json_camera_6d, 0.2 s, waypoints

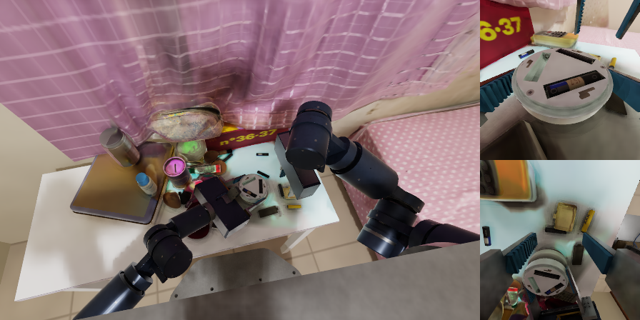R 141 72 687, 1 50 87, 29 83 -48, 60. L 36 90 710, 74 -30 61, 61 69 -40, 91. Base. Head -10 60. Camera 701, 0 -50 -87
{"right": {"position": [0.141, 0.072, 0.687], "rotation": [0.956, -0.259, 0.136, 0.292, 0.826, -0.482], "gripper": 0.060}, "left": {"position": [0.036, 0.090, 0.710], "rotation": [0.295, -0.665, -0.686, 0.606, 0.685, -0.404], "gripper": 0.091}, "base": [0.000, 0.000, 0.000], "head": [-0.173, 1.047]}

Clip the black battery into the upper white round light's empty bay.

{"right": {"position": [0.138, 0.073, 0.699], "rotation": [0.980, -0.180, 0.088, 0.200, 0.848, -0.490], "gripper": 0.061}, "left": {"position": [0.036, 0.090, 0.710], "rotation": [0.296, -0.664, -0.687, 0.606, 0.686, -0.403], "gripper": 0.075}, "base": [0.000, 0.000, 0.000], "head": [-0.172, 1.046]}
